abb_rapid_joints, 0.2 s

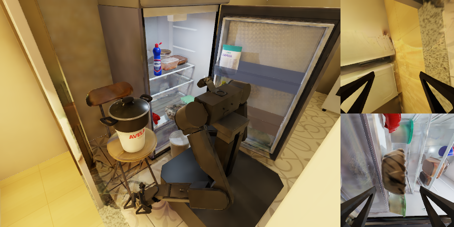R joints 6 16 41 -104 82 -2 48, 365 -102 404, 99 -10 2, -2 -1 100, 99. L joints -46 -9 35 102 -41 -4 -31, 40 558 298, 32 80 -50, -19 -47 -86, 99. Camera -443 701 1224, 63 -53 -56, -64 -77 0
T_ROB_R: MoveAbsJ [6.2,16.1,40.6,-104.5,82.4,-1.9,48.4], vmax, fine, tool0;
T_ROB_R: g_MoveTo 98.8;
T_ROB_L: MoveAbsJ [-46.0,-9.0,35.3,102.3,-40.6,-4.1,-31.0], vmax, fine, tool0;
T_ROB_L: g_MoveTo 99.0;

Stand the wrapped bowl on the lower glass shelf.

T_ROB_R: MoveAbsJ [6.2,16.1,40.7,-104.0,82.3,-1.5,48.4], vmax, fine, tool0;
T_ROB_R: g_MoveTo 100.0;
T_ROB_L: g_MoveTo 99.7;
